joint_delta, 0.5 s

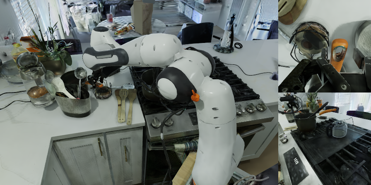R joints -4 19 -2 -92 5 125 -15, 716 -64 149, 23 3 -97, -9 100 1, 52. Camera 8 440 758, 49 -61 -63, -78 -62 0

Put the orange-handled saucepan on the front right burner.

R501496501480501530499461
